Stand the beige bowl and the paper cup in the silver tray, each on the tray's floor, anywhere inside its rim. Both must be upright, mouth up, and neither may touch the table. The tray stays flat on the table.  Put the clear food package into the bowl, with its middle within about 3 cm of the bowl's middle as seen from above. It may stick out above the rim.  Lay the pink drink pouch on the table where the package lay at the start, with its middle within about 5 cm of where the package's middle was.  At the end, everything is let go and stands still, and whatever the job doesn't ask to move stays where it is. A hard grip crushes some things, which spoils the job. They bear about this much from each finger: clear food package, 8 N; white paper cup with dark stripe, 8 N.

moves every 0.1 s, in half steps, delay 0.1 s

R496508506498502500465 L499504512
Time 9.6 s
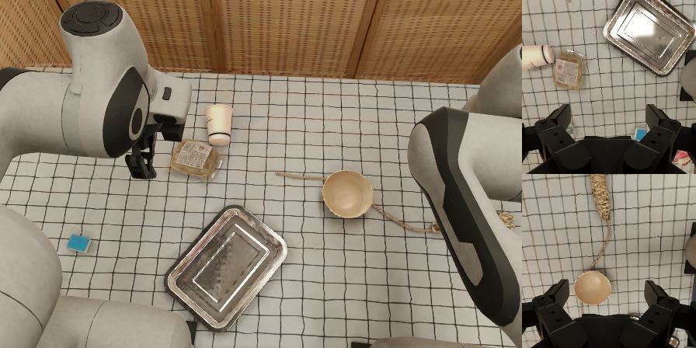C567 R578690321499600499487499401085e563603205 L453691334501600496489496401085e440603219

R493514514496504500465 L497510522500498500500
R480538535490510500467 L493524556502496500500
R467562556482516503482 L488540587502494500500
R448596585476520505500 L482560623500490502500
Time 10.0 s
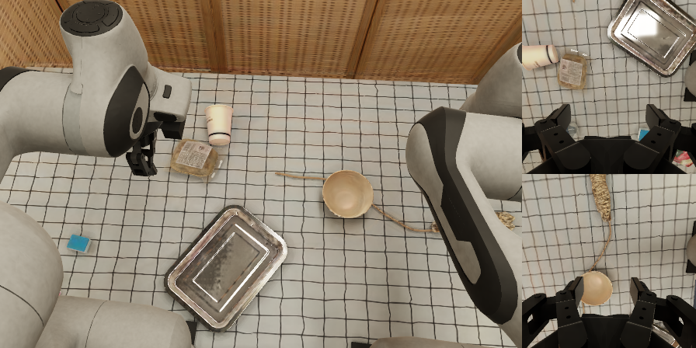C567 R577692322500600499485499401052e563602208 L453691337501600499490499401085e440602222

R435622607470522507500 L477574645498490502500
R428640622468524510500 L475580649496490502500
R424650626466524510500 L475580643494490502500
R424650622467524512500 L476568621494492504500
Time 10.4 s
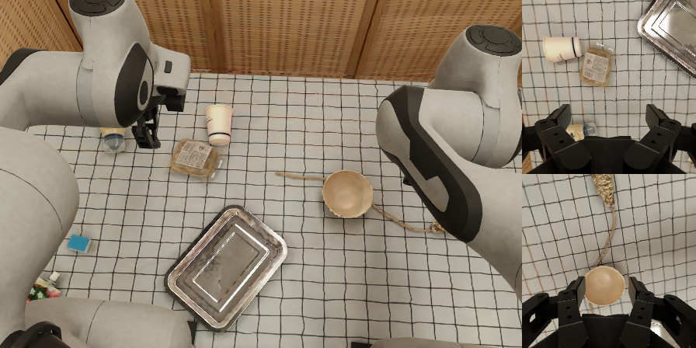C567 R568708336497599488474487404050e565597234 L451701357502600501495501400085e442597243

R426646618469524512500 L479554601496494504500
R437638593476522509500 L484536575498496504500
R445630569482518509500 L487524553
R460612534488512507500 L489512531
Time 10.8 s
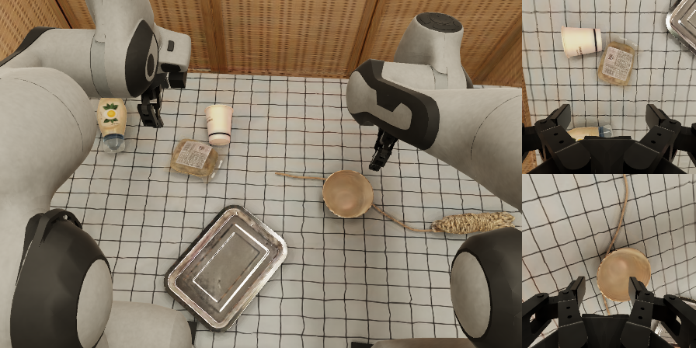C567 R560726348492597477466476409050e567598261 L449707368502600500496500400085e443595259

R470596509492508504500 L489506519
R480568499494506502500 L491504510
R482546495496504502500 L490506508
R486526497 L490506506
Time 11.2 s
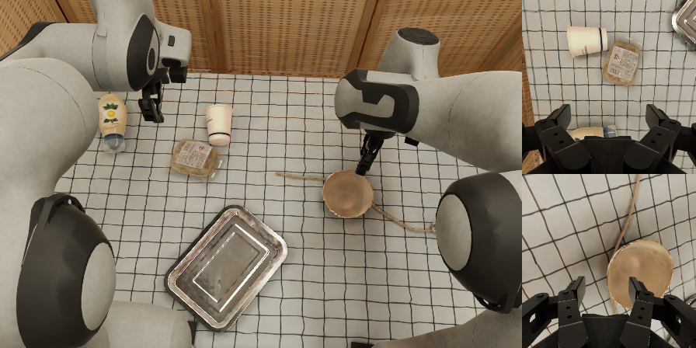C567 R557740350490596474465472411050e568603274 L449708371502600500497500400085e443596262

R486516499 L490508506
R488512499 L492508506
R488512499 L494506506
R490512498 L498504504
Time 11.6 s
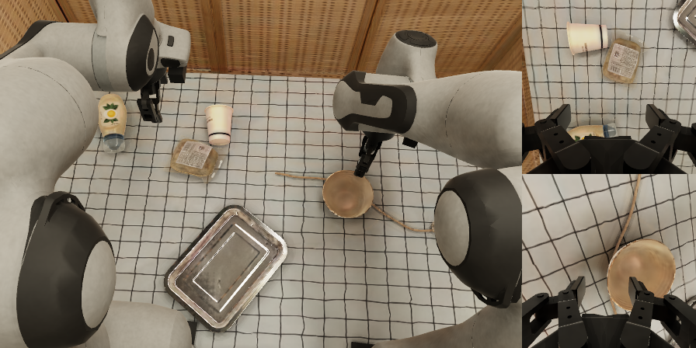C567 R557740350490596474465472411050e568603275 L448708371501600500497500400085e443596262

R490512498
R490512498
R492512498
R496510500
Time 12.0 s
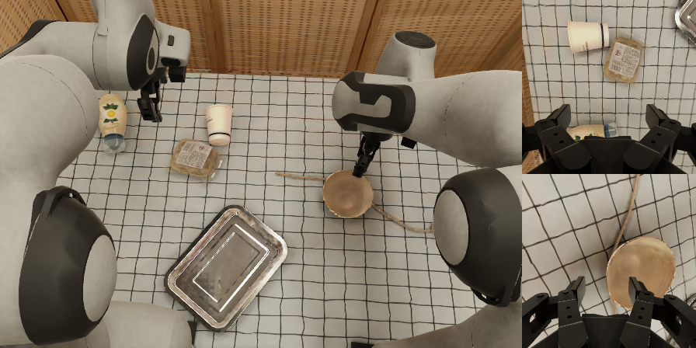C567 R556741350489596473464471411050e567604276 L448709372500600499497499400085e443596263

R498506500
hold
hold
R502496502
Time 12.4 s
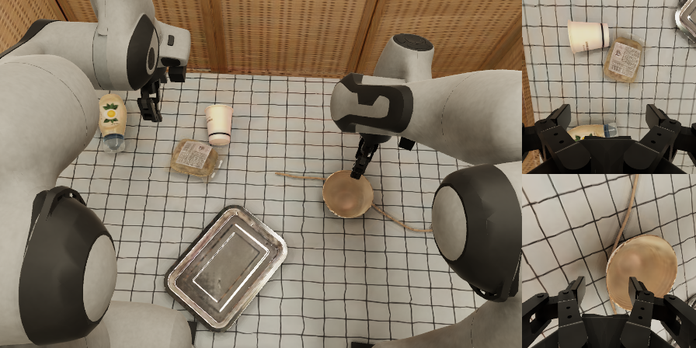C567 R555742350489596473463471412050e567604277 L448709372500600500497500400085e443596263

R502496502
R502496502
R502496502
R502496502
R502496502
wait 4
R500508496
R498518494
R496534490
R493550486
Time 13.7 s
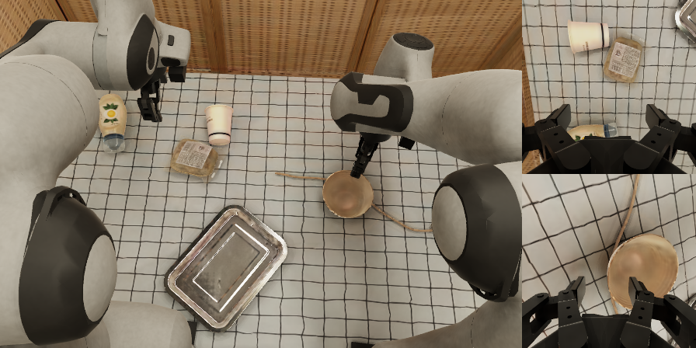C567 R555743350489596473463471412050e567605278 L448709372500600500497500400085e443596263

R493556482
R491556480
R491544480
R491532484
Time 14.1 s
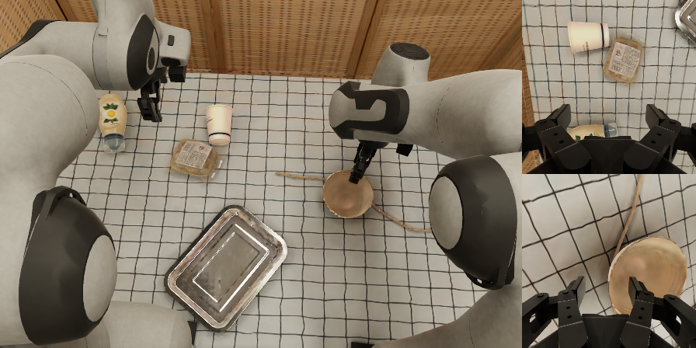C567 R555749348489596473463471412050e568606280 L448709372500600500497500400085e443596263

R491520488
R492514490
R492510492
R492510492
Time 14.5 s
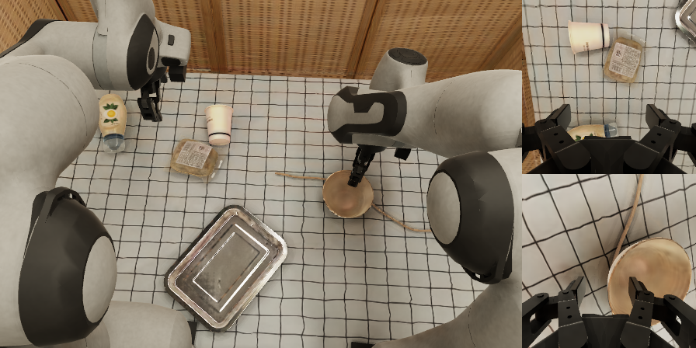C567 R555750348489596473463470412050e568607281 L448708372500600500497500400085e443596263

R494510492502500500460
R494510492502500500460
R494510492502500500460
R496506494500500500467
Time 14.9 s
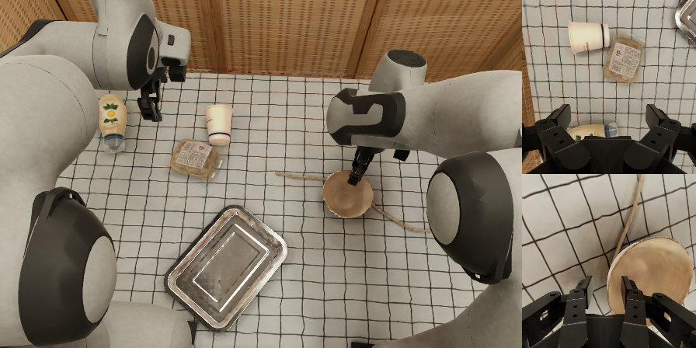C567 R555751347489596473463471412026e567607281 L448708372500600500497500400085e443596263

R498504496500500500481
R500500500500500500493
R500500500500500500494
R500500500500500500494
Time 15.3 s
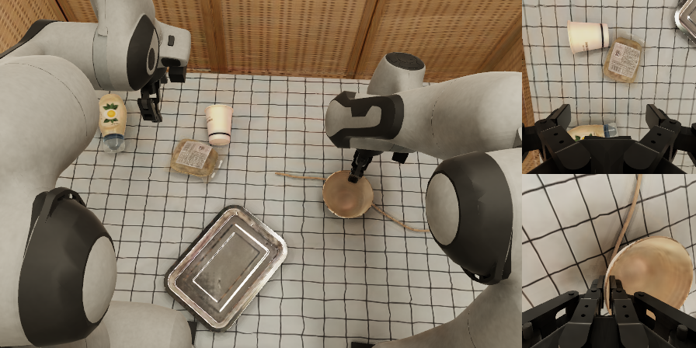C567 R554752347489596473463471412006e567606280 L448708371500600500497500400085e443596263

R500500500500500500494
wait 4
R500492500
R500482500
R500458500
R500434500
R500418500
R502408498
R502420496
R502434496
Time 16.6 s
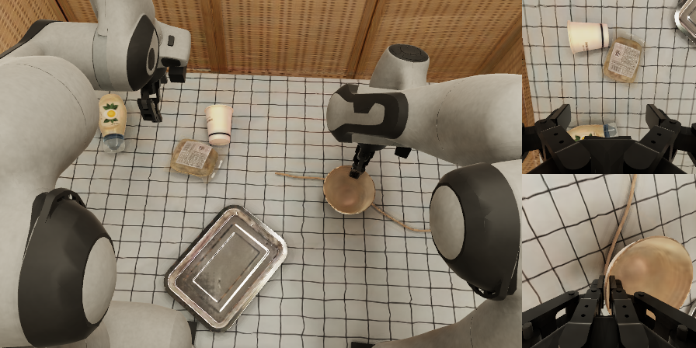C567 R554744348489596474463472411006e567604276 L448708371500600500497500400085e443596263

R502454494
R502468492
R502476492
R502478492
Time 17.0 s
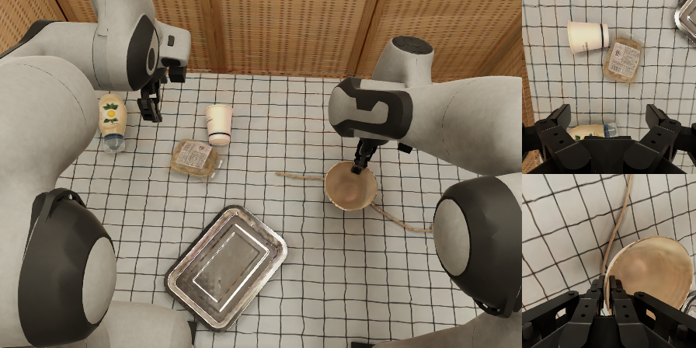C567 R554741347489596474463472411006e567602273 L448708371500600500497500400085e443596263

R502478496
R502482500
R502488502
R502494502
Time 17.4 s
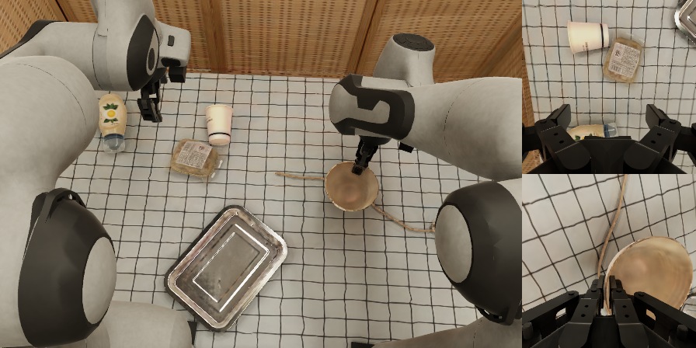C567 R554738347489596473463471411006e567602272 L448708371500600500497500400085e443596263

hold
R502504502
R502506502
R502506502
R502506502
R500506502
R500506502
R500506502
R500506502
R496492500
R494478498
R465452486
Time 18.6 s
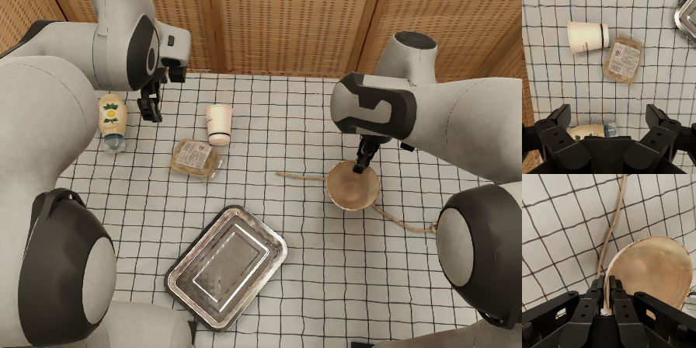C567 R554737347489596473463471412006e566601270 L448708371500600500497500400085e443596263

R437426473
R387422451
R351426435
R326448418
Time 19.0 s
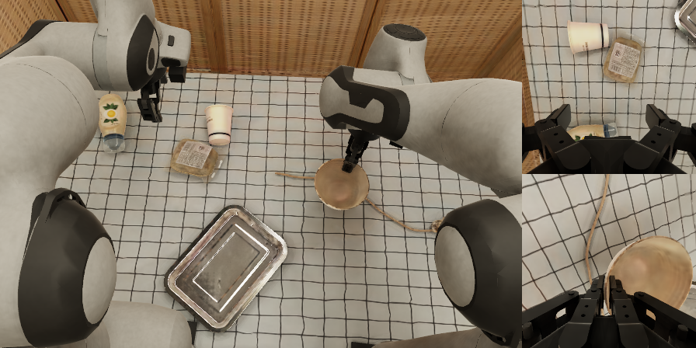C567 R544731345488595472463469412006e565600267 L448708371500600500497500400085e443596263

R321470407
R332486392
R344494390
R360498383508500500494
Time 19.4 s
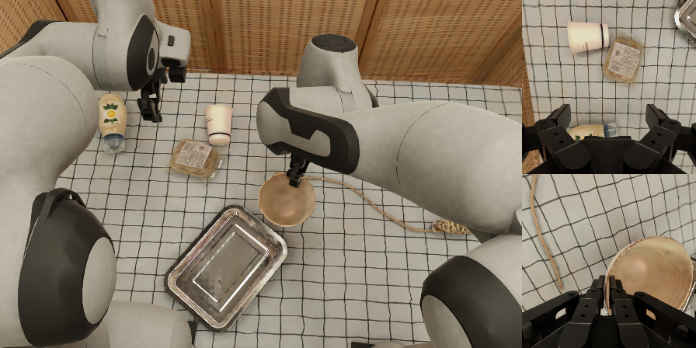C567 R514726332488595470464468412006e559598260 L448708371500600500497500400085e443596263

R368498376508500500494
R377504368510500498494
R381510366510502498494
R402542383510502498494
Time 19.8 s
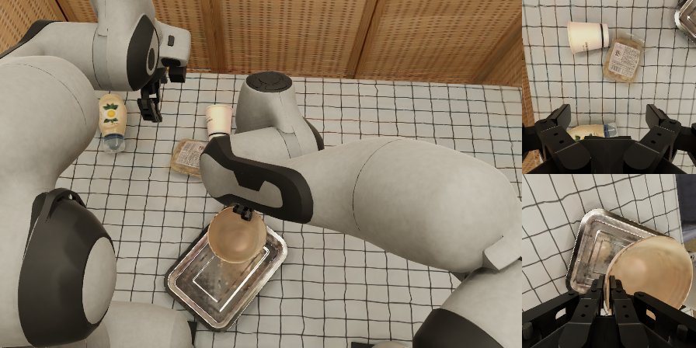C567 R487727311489595469465467412006e554598255 L448708371500600500497500400085e443596263

R423572404510502500494
R459592442508502500495
R483604471
R498598494
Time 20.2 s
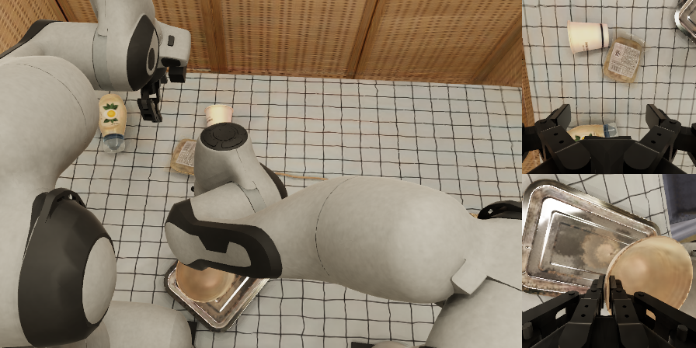C567 R477736297489596473464471411005e551599256 L448708371500600500497500400085e443596263

R502586504
R504566508
R506550510
R507536512506496498495
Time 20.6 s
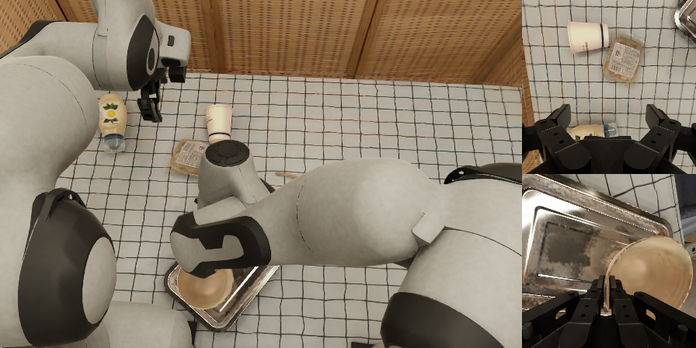C567 R477746297488595471462468413005e547602264 L448708371500600500497500400085e443596263

R507526512508494498495
R505520512508494498495
R503518512508494500495
R503516512508494500495
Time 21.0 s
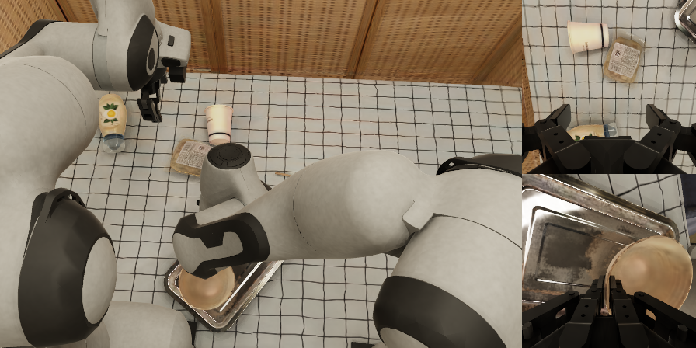C567 R477748297488595471462468413005e547603267 L448708371500600500497500400085e443596263

R502516510508494498495
R504514510508494498495
R504514510508494498495
R504512510508496498495
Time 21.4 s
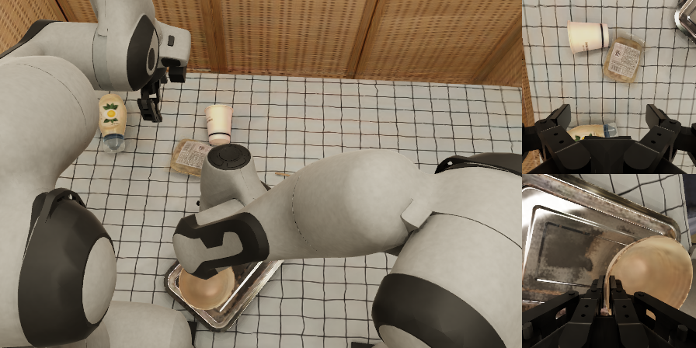C567 R477749297488595471462468413005e546603267 L448708371500600500497500400085e443596263

R504512510508496498495
R502512506506496498495
R502508502
R502504500
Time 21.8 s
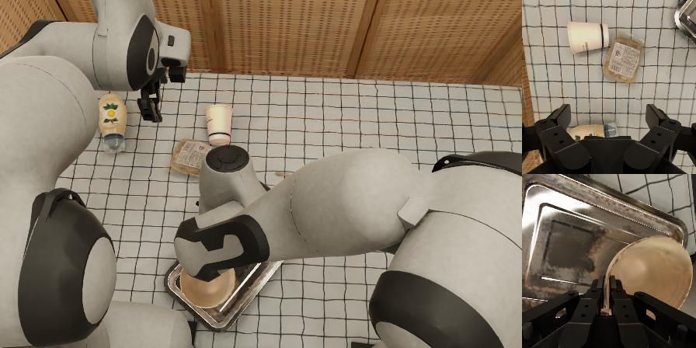C567 R477750298489596473464471411005e546603268 L448708371500600500497500400085e443596263

hold
hold
hold
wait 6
R502498500500500500530 L502502502500506498500
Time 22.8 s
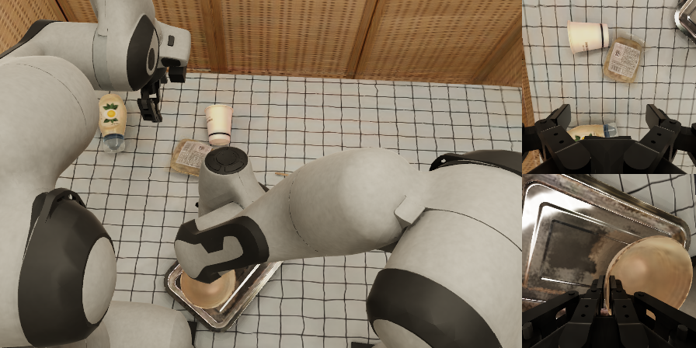C567 R477750298489596474464471411005e546604268 L448708371500600500497500400085e443596263

R502498500500500500530 L504504504500512496500
R502498500500500500529 L512510509500532492500
R502498500500500500517 L521516515497548486500
R504486504500500500506 L535528526495568480500
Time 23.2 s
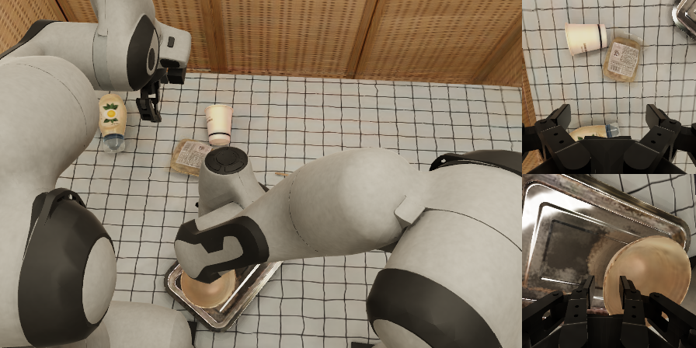C567 R477750298489596474464471411032e546603268 L448709371501600500490500401085e443596264

R504474508 L546536538493580476500
R509436518 L555544549489588477500
R515402525 L559550557485592477500
R534374544502512500500 L563552563483592477500
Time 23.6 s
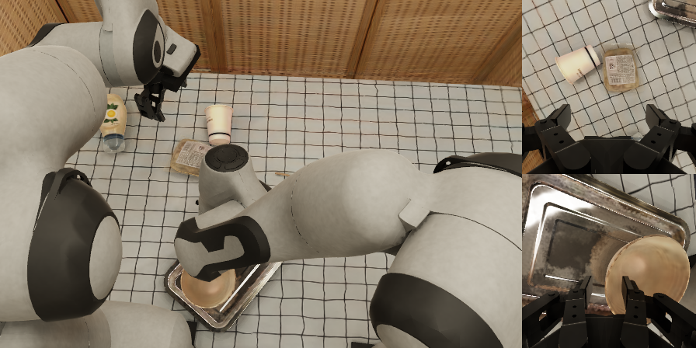C567 R478746300490596474464472411035e548602264 L455713374509599493447499415085e444598272

R553358559504524500500 L565554567481594477500
R586382570506536498500 L565554567479594479500
R612414571508546498500 L569552567477594481500
R632446570506546498500 L569550567475590483500
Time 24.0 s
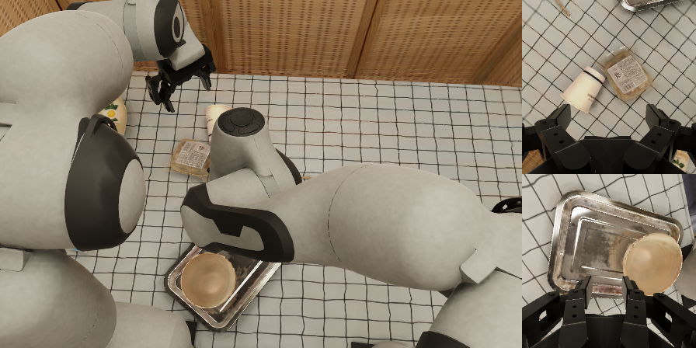C567 R488729313489598481451478416035e554597252 L464720380511597478414498449085e447603288

R645466563504544498500 L565550565477588487500
R651472561504542496500 L549564558482574493500
R653472563504538496500 L537578550486558495500
R657468558504536494500 L520584537490538496500
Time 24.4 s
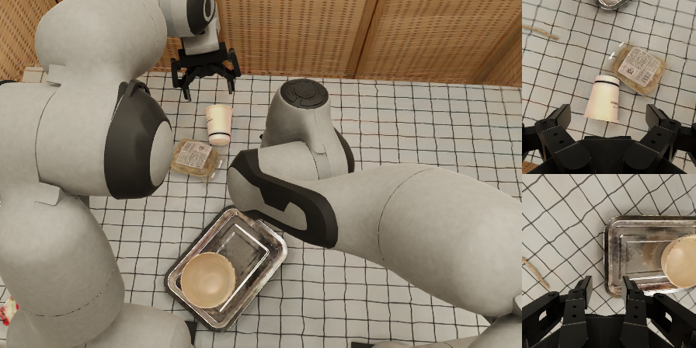C567 R510725326487598488433482428035e559596245 L473728386504594465401499485085e451612302

R661466552504534492500 L507584528492522496500
R664466538504534492500 L497566520496514498500
R665466526504534492500 L495548520500510498500
R669466508502532492500 L495526520502508498500
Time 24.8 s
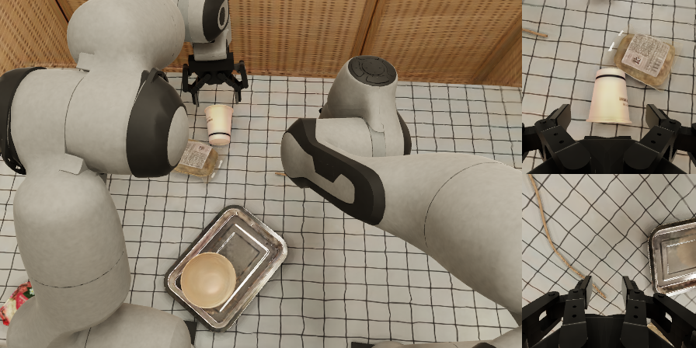C567 R535721336489599493420487442035e562595241 L474739387502592461400498491085e452618310

R672466496502532492500 L497512520502508498500
R671468480502532492500 L497506520504508496500
R671468470502530494500 L497506518504508496500
R670468460502530494500 L497508516502506498500
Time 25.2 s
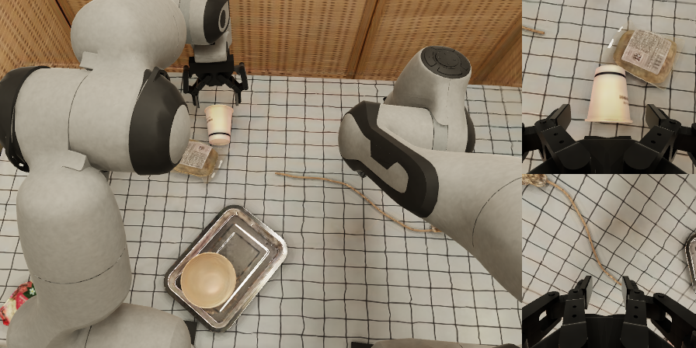C567 R559717338492600496411491455035e564595237 L474739387502592461400498492085e453619311

R668468456502528494500 L497508516502506498500
R662470450502526494500 L497508514
R656470448502524494500 L499508512
R633474445502522494500 L498508508
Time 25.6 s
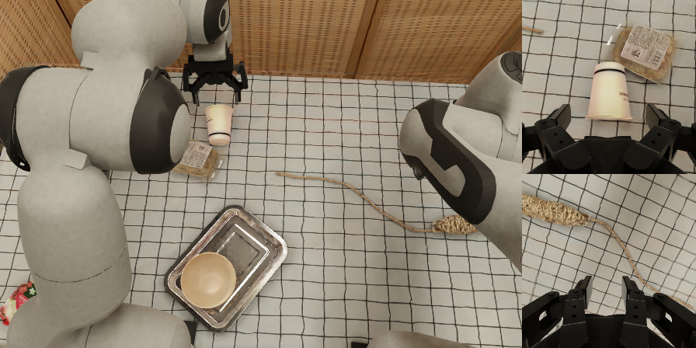C567 R589713333497600499404497473035e564596231 L474740389501592462400499494085e453619311

R615476442502520496500 L498504504
R585478442500516496500
R565480443500512498500
R540484452500506498500 L502496498
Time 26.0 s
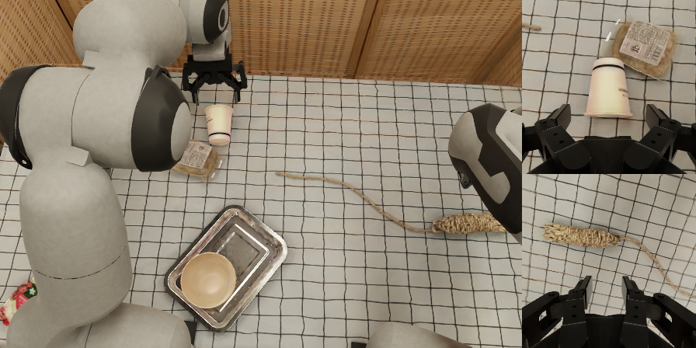C567 R605710328499600501401500484035e563596228 L473741390501592462400499495085e453620312

R522488461 L502498498
R507492470 L502498496
R499494476 L502498496
R495496480
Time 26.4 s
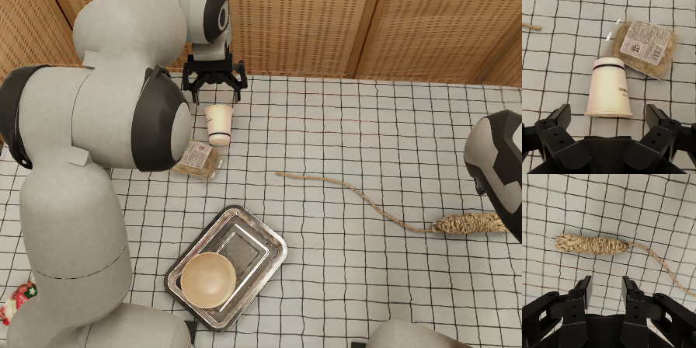C567 R610709324501600501401501488035e562597226 L474741390501592462400499495085e453620312

R495496482
R497496484
R497496486
R500496490
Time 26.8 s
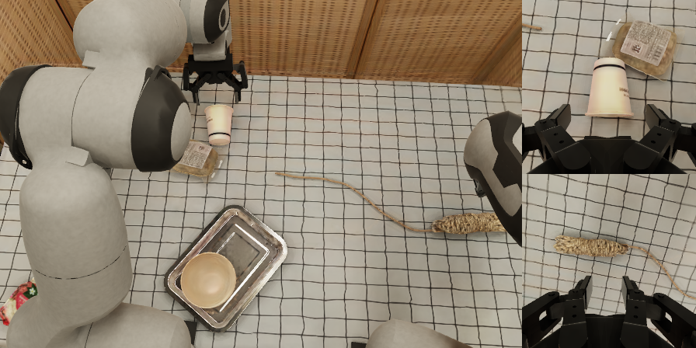C567 R610709323500600500401500486035e562597225 L474741390501592462400500495085e453620312

R498498494
hold
hold
hold
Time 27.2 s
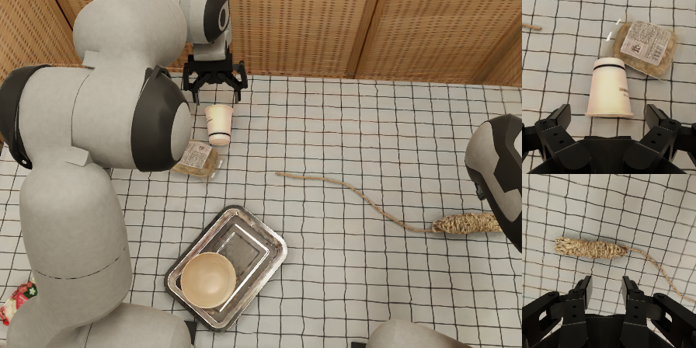C567 R610708321500600501401501485035e561597223 L474741390502592462400500495085e453620312

hold
hold
hold
hold
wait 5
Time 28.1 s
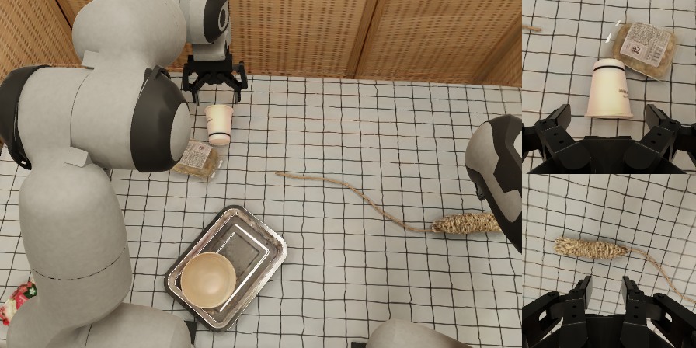C567 R610708321500600501401501485035e561597223 L474740389501592462400499495085e452620312

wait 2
L500512502
L500526504
L500554504
L502580506
L502592508
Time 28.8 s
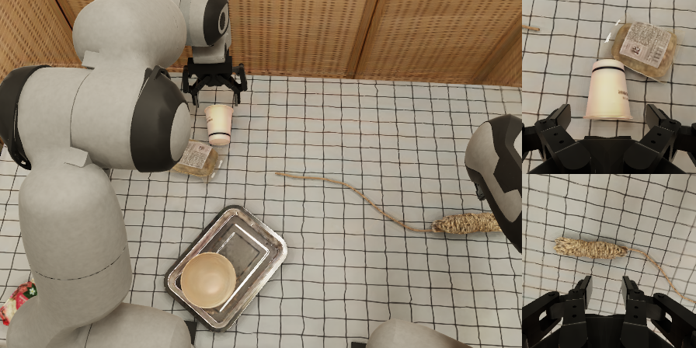C567 R610708321500600501401501485035e561597223 L473744388501593462400499495085e453621313

L502594508
L502578508
L502562510
L502544510
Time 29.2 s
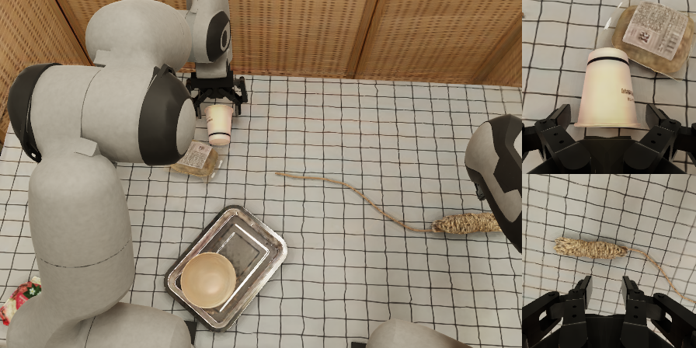C567 R610708321500600501401501485035e561597223 L473754388501592462400499494085e453625316

L503532512
L501522512
L501516514
L501514514
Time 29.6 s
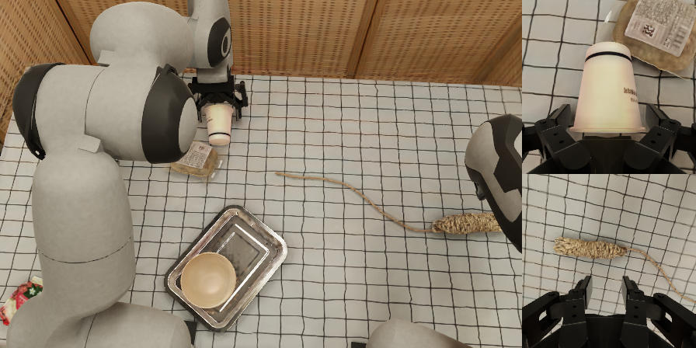C567 R609708321500600501401500486035e561597223 L473757387501592462400499494085e453626318

L501514512
L503514512
R502498504 L503514512
R502498504 L502512510
L502508510
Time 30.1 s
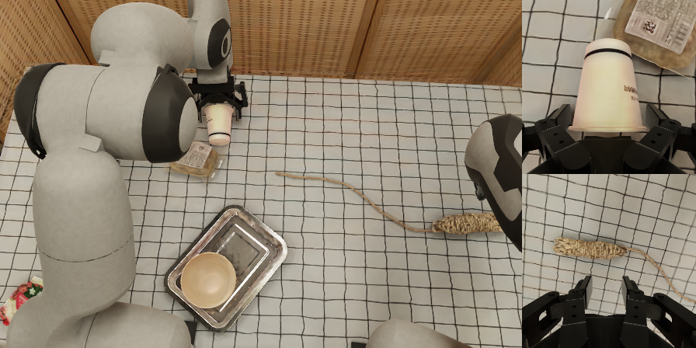C567 R609708322500600500401500486035e561597223 L473759388501592462400499494085e453627318

L500504508
L500500504
hold
L500496498
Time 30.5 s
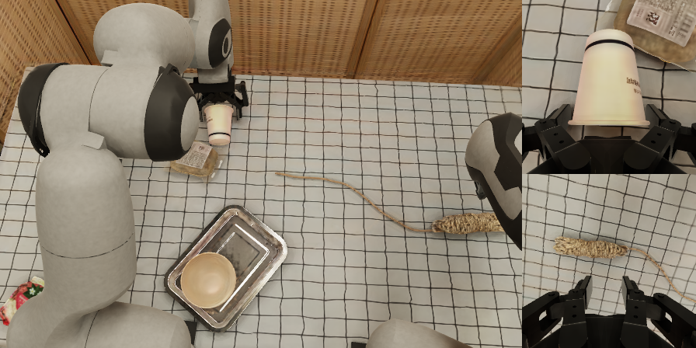C567 R610708322500600500401500486035e561597224 L474760389501593462400499494085e453628319

L500496498
L500496496
L500496496
L498496496
L498496496
L498496496
L500496496
L500496496500502500482
L500496496500502500482
L500496498500500500483
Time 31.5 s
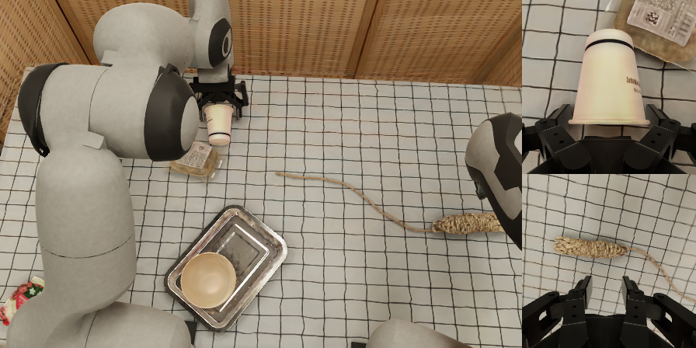C567 R610708322500600500401500486035e561597224 L474759389501593462400499495071e453628319

L500496498
L500496498
hold
hold
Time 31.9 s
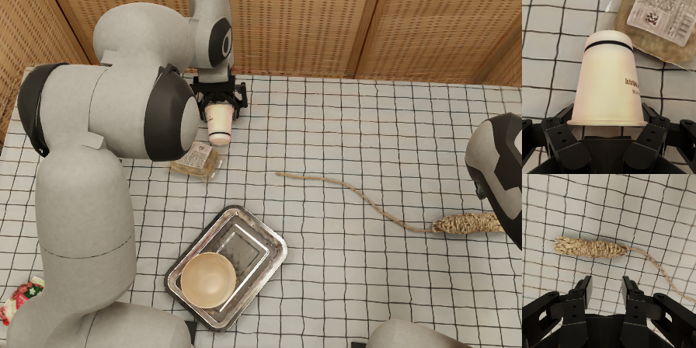C567 R610708322500600500401500486035e561597224 L474759389501593462400499495068e453628319

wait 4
L500490496
L500480498
L500456498
L500434498
L500426498
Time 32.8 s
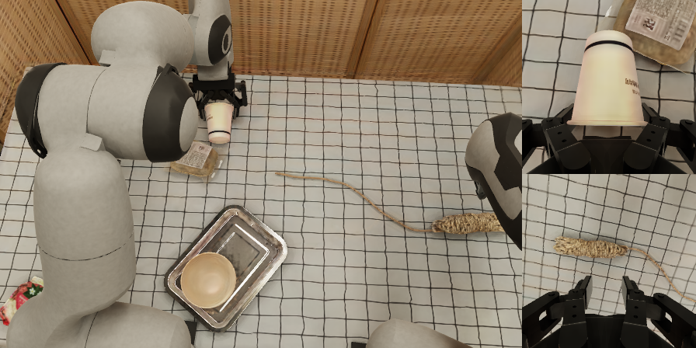C567 R610708322500600501401500486035e561597224 L474755389501592462400499495068e453626317

L500426498
L500444496
L500464496
L500484496
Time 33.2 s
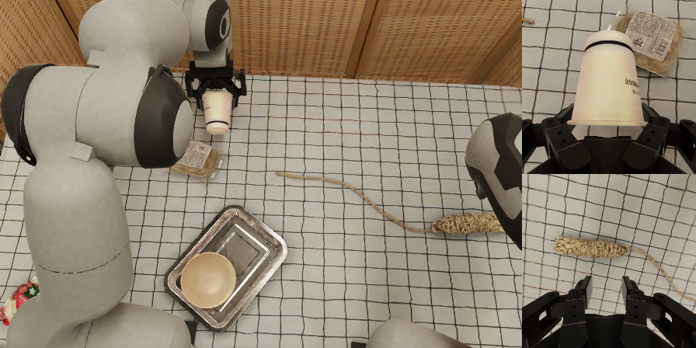C567 R610708322500600501401500485035e561597224 L473745389501593462400499495068e453622314

L502498496
L502504496
L502504498
L502502500
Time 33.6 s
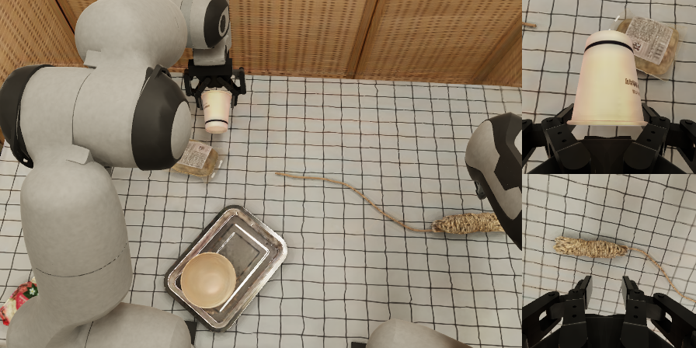C567 R610708322500600501401500485035e561597224 L473744389501592462400499495068e452621313

L504502500
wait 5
L502488500
L502476500502498500500
L503446488512490499500
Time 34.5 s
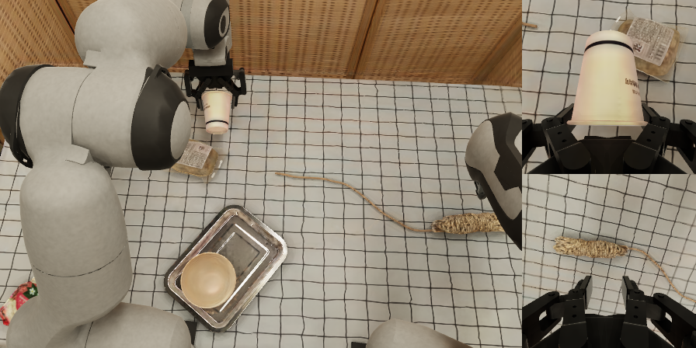C567 R610708322500600501401500485035e561597224 L473743389501593462400499495068e452619311

L505420476522480501500
L506392454536468504500
L509376433546458506500
L513386407555452509500
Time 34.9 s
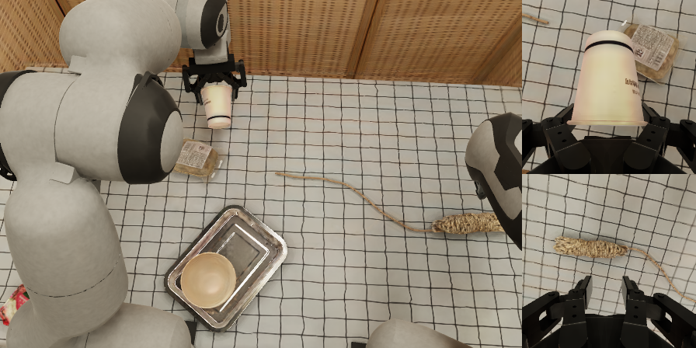C567 R610708322500600501401500485035e561597224 L474732388503597476402498481068e451611300

L516404387559448513500
L518438369559446521500
L515464365557446525500
L513484397543462518500
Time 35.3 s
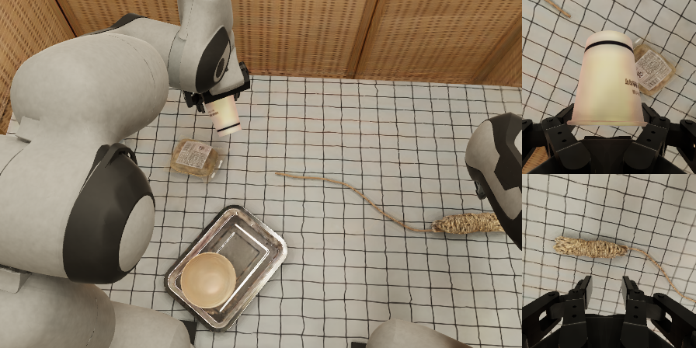C567 R610708322500600501401500485035e561597224 L477720373494600505412497453068e449598274

L513490407539466518500
L503492442527476513500
L507492434533468520500
L508490418537462528500
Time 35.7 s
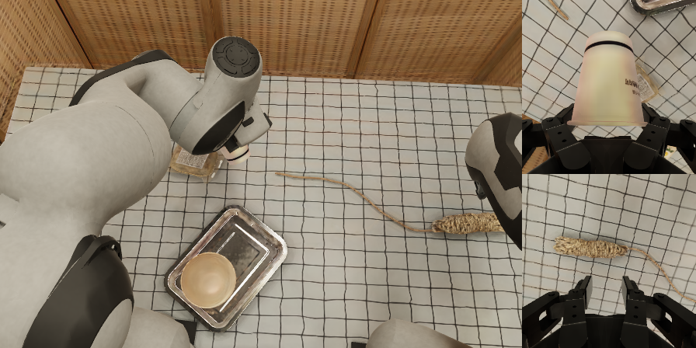C567 R610708322500600501401500485035e561597224 L479720359482597519422498438068e449596258

L511490395544452536500
L510486375544448544500
L506478372544448548500
L504476376541450550500
